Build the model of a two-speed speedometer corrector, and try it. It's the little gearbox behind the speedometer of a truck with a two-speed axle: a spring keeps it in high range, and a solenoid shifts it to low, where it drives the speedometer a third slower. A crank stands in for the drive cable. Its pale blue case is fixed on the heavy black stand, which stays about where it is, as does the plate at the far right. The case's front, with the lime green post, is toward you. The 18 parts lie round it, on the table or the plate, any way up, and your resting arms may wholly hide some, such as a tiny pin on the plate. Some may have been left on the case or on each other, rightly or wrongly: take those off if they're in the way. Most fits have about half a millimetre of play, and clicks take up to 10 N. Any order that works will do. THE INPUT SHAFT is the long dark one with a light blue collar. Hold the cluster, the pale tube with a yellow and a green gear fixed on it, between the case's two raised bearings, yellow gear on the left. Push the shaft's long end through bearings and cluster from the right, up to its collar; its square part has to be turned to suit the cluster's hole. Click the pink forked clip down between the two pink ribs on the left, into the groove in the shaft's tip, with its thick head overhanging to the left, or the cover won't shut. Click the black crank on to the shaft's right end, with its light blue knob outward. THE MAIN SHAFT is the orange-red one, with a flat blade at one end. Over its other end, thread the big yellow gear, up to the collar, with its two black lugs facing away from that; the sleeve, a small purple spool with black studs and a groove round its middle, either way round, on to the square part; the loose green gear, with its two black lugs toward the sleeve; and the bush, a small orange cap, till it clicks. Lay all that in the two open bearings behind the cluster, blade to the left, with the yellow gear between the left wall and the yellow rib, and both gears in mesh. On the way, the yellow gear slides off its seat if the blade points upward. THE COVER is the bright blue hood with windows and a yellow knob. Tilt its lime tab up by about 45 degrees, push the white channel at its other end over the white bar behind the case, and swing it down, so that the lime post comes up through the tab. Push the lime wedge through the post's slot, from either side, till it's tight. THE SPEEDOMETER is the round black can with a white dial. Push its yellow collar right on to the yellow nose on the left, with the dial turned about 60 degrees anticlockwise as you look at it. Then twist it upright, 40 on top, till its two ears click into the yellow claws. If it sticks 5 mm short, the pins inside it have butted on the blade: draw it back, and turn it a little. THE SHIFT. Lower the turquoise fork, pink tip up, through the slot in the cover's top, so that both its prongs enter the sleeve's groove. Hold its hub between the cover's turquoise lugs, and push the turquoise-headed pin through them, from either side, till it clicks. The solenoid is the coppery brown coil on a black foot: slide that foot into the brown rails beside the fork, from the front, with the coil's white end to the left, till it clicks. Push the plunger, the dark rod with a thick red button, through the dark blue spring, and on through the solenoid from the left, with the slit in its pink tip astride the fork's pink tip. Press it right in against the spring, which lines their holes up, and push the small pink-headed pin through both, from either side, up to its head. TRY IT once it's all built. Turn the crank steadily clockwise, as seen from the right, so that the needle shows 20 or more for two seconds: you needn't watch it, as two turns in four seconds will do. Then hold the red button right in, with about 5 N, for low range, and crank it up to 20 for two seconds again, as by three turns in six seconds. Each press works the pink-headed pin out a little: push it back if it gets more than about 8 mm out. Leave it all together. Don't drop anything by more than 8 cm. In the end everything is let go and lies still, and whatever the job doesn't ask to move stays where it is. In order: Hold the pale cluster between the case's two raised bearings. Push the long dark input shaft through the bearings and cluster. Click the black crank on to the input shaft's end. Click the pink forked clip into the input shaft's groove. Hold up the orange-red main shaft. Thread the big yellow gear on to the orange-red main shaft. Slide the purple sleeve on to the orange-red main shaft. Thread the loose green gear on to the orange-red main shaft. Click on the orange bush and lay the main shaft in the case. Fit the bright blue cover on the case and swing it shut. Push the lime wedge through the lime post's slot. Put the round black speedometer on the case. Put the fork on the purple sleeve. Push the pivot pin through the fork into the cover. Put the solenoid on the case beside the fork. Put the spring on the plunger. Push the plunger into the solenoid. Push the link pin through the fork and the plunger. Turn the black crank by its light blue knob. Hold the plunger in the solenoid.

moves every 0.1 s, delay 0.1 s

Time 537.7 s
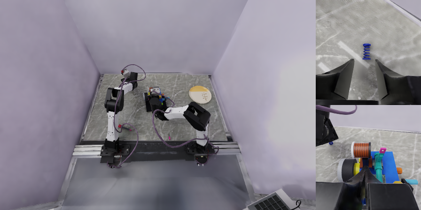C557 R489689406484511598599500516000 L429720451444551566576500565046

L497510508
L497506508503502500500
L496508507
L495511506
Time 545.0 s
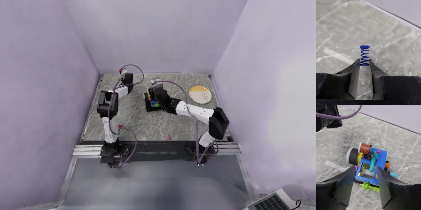C557 R493669395464539585590490543054 L435704443472547584591485539020

R522468480473483494500 L544455460512531495490
R522466479473483496500 L548454458513532496490
R519473480474484497500 L547456459513530497490
R515485481474485497500 L545460460513528498490
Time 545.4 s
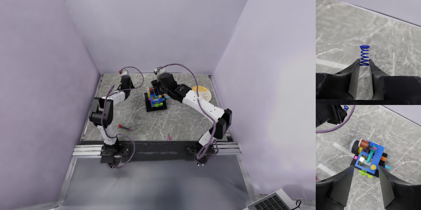C557 R499655394455555570583498555054 L446694432495539592597478514020

R512497481475487496500 L538468464511524498490
R512498481476488497500 L536474463511523499490
R512493482477488499500 L536475462511523499490
R512488484480489501500 L534477463511522500490
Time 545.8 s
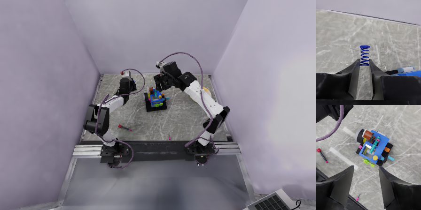C557 R502653391451571551578509562054 L455686424513531594597476494020

R512487484481490502500 L536475461512522500490
R512490482480490503500 L536474460513523500490
R510492482481491503500 L533478461511521500490
R510494482479491504500 L533478460512522500490
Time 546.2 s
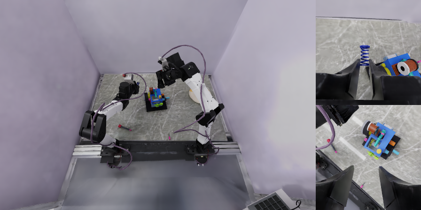C557 R504648391446577535574523564054 L465679414532521592593476474020

R511498479480492507500 L534478459513522500490
R509500479484493506500 L526485466510518501490
R509502478487495503500 L518491476508513501490
R503496484494495503500 L510494486505508501490
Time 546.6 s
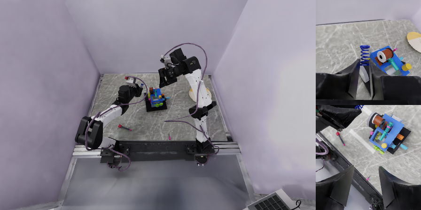C557 R507649389443579522571534561054 L471675407543514589589478461020

R501493489498496503500 L506500488503506501490
R500492494500497503500 L505502488502505501490
R500494496500497503500 L505502488502505501490
R500494497501498502500 L504501490502505501490
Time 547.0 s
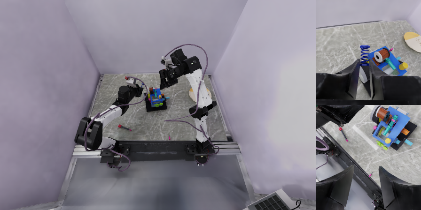C557 R507648386442579519570536562054 L472675406545514588589479458020

R501496499 L504497493502503500490
R502498500 L502496497
hold
hold
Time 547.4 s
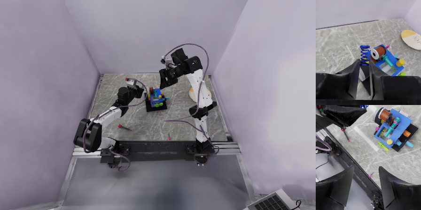C557 R507647386440578520568537564054 L473674404548511587587480455020

L499503501
L499502501
L499502501
L499502501
L499502501
L499502501
L499502501
L499502501
L499502501
L499502501
L499502501
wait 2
L499502501
hold
R500503498497500501500 L504501495502504501490
R499505497495499501500 L509499489505507501490
R498508495492499503500 L515498482509511501490
R497505493492499505500 L521493476513515501490
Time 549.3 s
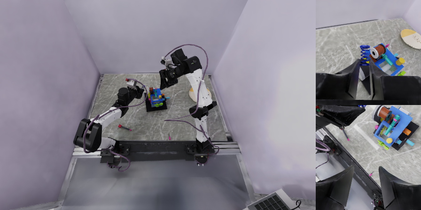C557 R507649386441579517568538562054 L473677403549512586586481453020

R496508492489498506500 L527484471517519500490
R492498495493498510500 L529476467521521500490
R490492496495499513500 L531472465524523499490
R489493496494499513500 L532472463525523499490
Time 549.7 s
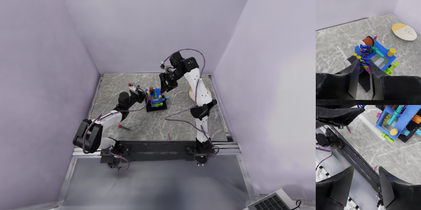C557 R508657382442582501569548555054 L481677394565503576576488436020

R489494496494499514500 L532473462525524499490
R488492497495498515500 L532474461525524500490
R488494496494498514500 L530475461525524500490
R489492497495499514500 L528479463523522500490
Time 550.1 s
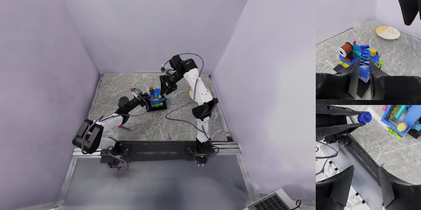C557 R507660380439579492566557549054 L489673386577491563563500422020

R489489498498499512500 L522484471518517500490
R490489498499499512500 L518489475515515500490
R491487499500499511500 L515493479512513501490
R492489499500499511500 L514496481511511501490
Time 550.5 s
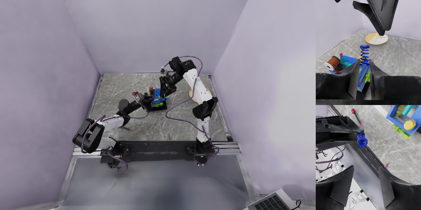C557 R506662379436575486564563545054 L494669379586483549551511415020

R493489500500500510500 L513498482509510501490
R493490500501500509500 L512499484508509501490
R493489500501500509500 L510500486507508501490
R493488500502500509500 L509499487507507501490
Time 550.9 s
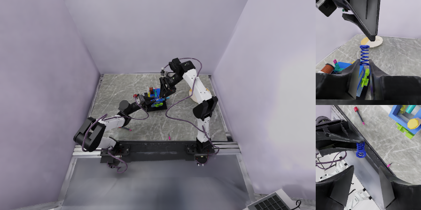C557 R505663378434573482562567541054 L498668375589480540544518412020

R494488500502500509500 L509500487506507501490
R494487500502500509500 L508500488506506501490
R495486501503500508500 L506502491504505501490
R495485501504500508500 L504503494503504501490
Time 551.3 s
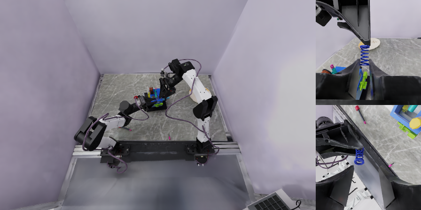C557 R505664378433572480561568540054 L499667373591478536540521411020

R495485501505500508500 L503504495502503501490
R495485501505500507500 L502504496
R496486502504500507500 L502503497
R496490502503500505500 L502503497
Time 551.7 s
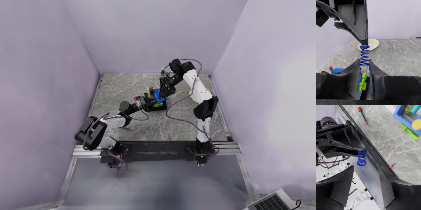C557 R505661378430569482559570541054 L500667373592478534538523411020

R497495502502500503500 L501503498
R498500502 L501502499
hold
hold
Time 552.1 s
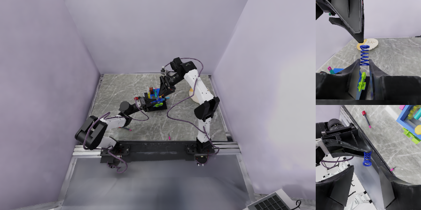C557 R504660379428567483556571543054 L500668372592479533537523410020

R501502499
R501501499
hold
hold
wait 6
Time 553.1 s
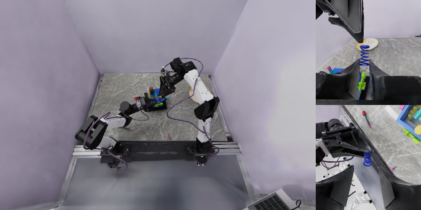C557 R504660378428567483556571542054 L500668372592479533537523410020

hold
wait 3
R496506498
R493511496
R491514495500499500500
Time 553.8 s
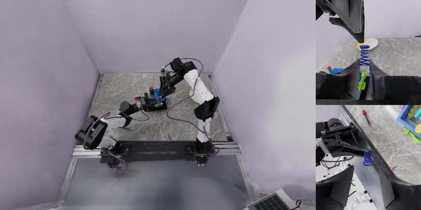C557 R504661378428568482557571541054 L500668372592479533537523410020

R490511496
R489508498503499501500
R490507498503500501500
R491506498503500501500
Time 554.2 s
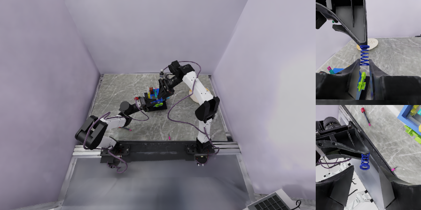C557 R502664376429567480557572540054 L500668372592479533537523410020

R493505500503501501500
R493506500503501501500
R493507499503501501500
R494505500
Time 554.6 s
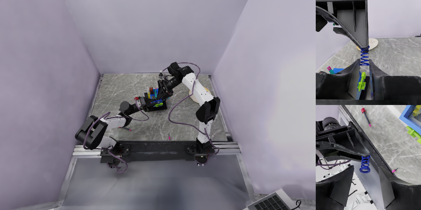C557 R501666375428567481557572540054 L500668372592479533537523410020

R495503501503500500500
R496501502503500500500
R497501502
R497501502
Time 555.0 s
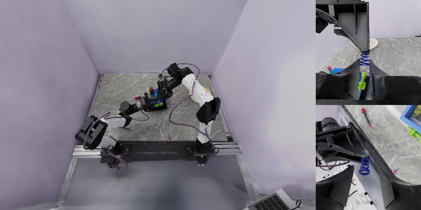C557 R500667374428567481557572541054 L500668372592479533537523410020

R497501502
R497500502
R498500501
hold
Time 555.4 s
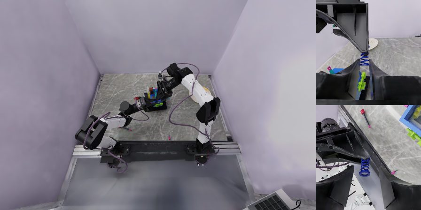C557 R499667375428567482556571542054 L500668372592479533537523410020

hold
hold
hold
R501500499500500500460
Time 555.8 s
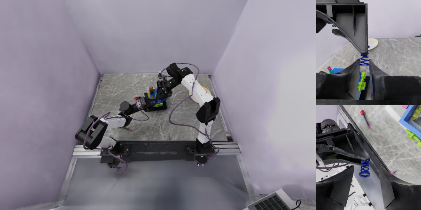C557 R499667375428568483556571542054 L500668372592479533537523410020

R501500499500500500460
R501501499500500500460
R501501500500500500481
R500501500500500500481
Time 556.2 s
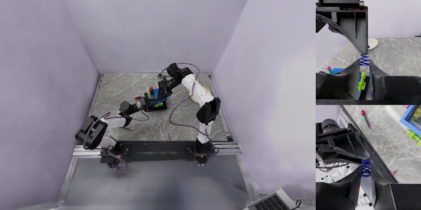C557 R499666375428567483556571542020 L500668372592479532537523410020

R500501500500500500481
hold
hold
hold
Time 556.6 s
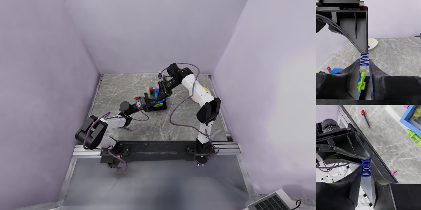C557 R499666375428567483556571542020 L500668372592479532537523410020

hold
L500499500500499500514
L500499500500499500514
L500499500500499500513
hold
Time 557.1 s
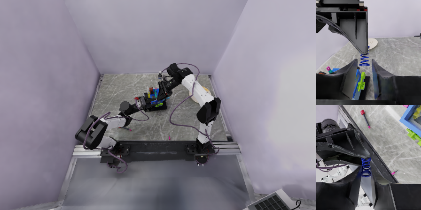C557 R499667374428567483557571542020 L500668372592479532537523410033

hold
hold
hold
L492498498
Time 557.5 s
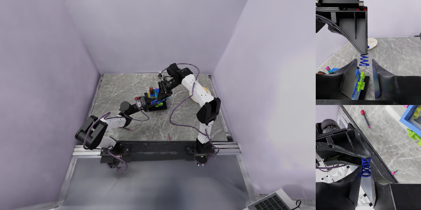C557 R499667375428567483557571542020 L500669372592479532537523410033

L485496495
L479497492
L475502490
L472512486495501503500
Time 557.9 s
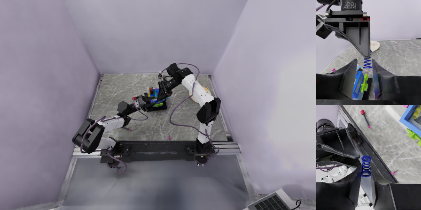C557 R499667375428567483557571542020 L496662371591474533540527413033

L470518483491502504500
L472521484483499503500
L476523485476497503500
L480530488469495502500
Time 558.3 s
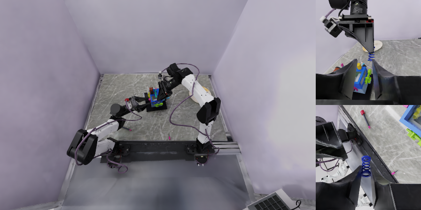C557 R499667375428567483557571542020 L487659367589475537543525413033

L480536493464493503500
L478542499461490502515
L477545502459488502515
L477543502460488501511
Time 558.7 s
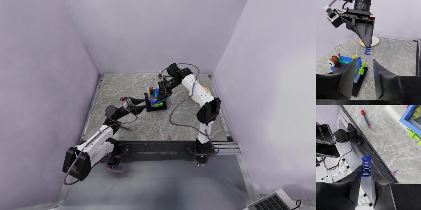C557 R499667375428567483557571542020 L481661363586484547549505413047

L476540501461487501500
L476535500463487500500
L476529499465486499500
L476527498466486499500
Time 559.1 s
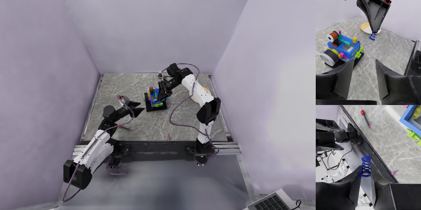C557 R499667375428567483557571542020 L474667362580499561559480422047

L475528498467485499500
L475528498467485498500
L475528497468484498500
L475527496469484498500
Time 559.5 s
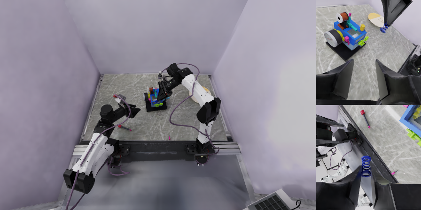C557 R499667375428567483557571542020 L467672361570515570569462439047

L475526495470484497500
L475525495471483497500
L475525495471483497500
L476524494472483497500
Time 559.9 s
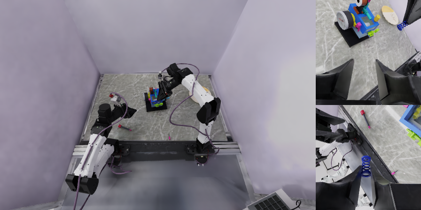C557 R499667375428567483557571542020 L459676360558531576577449463047

L476523494473483497500
L476524494474482497500
L477526495473482497500
L477527495473481497500
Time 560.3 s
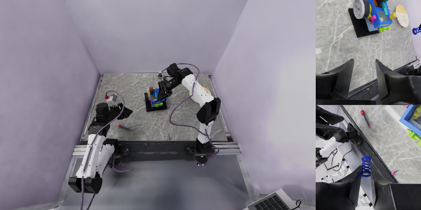C557 R499667375428567483557571542020 L452680358545546576581442488047

L476526495474480498500
L476525495475480498500
L476523495477479498500
L477523495477479499500
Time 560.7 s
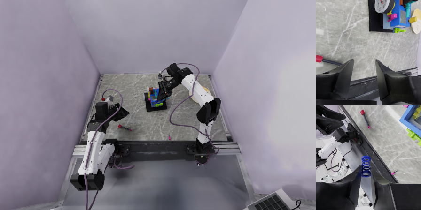C557 R499667375428567483557571542020 L445686357531562572580442515047

L477524495477478499500
L477524495477478500500
L476525495478477500500
L477525495479477501500
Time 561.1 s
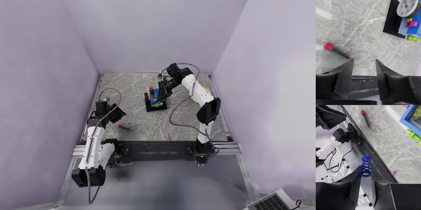C557 R499667375428567483556571542020 L439692356518576562575449541047

L477525495479476501500
L478524495479476502500
L478524496480475502500
L479525495480475504500
